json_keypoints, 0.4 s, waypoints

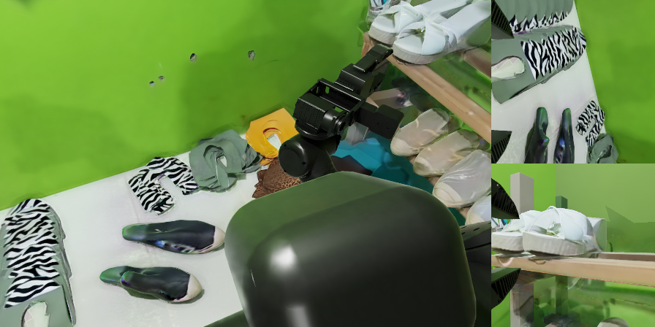R 484 -431 342, 41 -91 0, -1 0 -100, 55. L 264 428 225, 74 -34 -58, -41 -91 2, 94. Camera -21 105 805, 59 -25 -77, -39 -92 0
{"right": {"points": [433.9, -322.2, 342.3, 484.0, -431.4, 379.4, 483.0, -431.5, 304.3]}, "left": {"points": [175.2, 469.1, 294.3, 240.8, 376.1, 225.6, 287.1, 480.7, 223.6]}}

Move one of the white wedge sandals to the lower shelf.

{"right": {"points": [436.3, -326.6, 343.8, 483.8, -436.8, 380.8, 483.8, -436.8, 306.7]}}
